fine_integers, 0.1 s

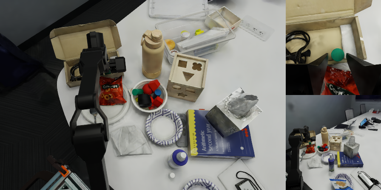R 390 433 73, 31 35 -88, 74 -67 -1, 39. Camera 156 3 761, 32 29 -90, 66 -75 0
39008,43349,7273,-26217,-11602,-6508,3895

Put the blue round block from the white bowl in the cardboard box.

39004,43315,8561,-26223,-11607,-6524,4030
